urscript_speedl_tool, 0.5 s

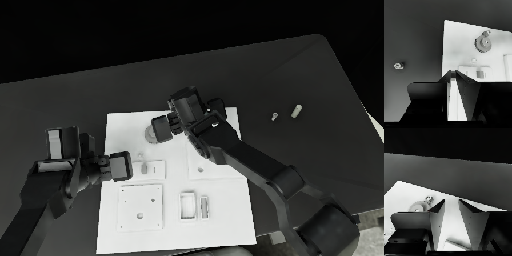R -23 691 396, -27 67 69, 93 0 36, 27. L -220 689 243, 9 87 49, 98 -15 9, 7. Camera 758, 0 89 45, 100 0 0

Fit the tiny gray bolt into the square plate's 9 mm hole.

speedl(in_tool([-0.062, 0.239, -0.071, -0.22, 0.00, 0.18]), a=5) # right
rq_move(173) # right
speedl(in_tool([-0.030, 0.076, 0.047, -0.09, -0.05, 0.01]), a=5) # left
rq_move(255) # left
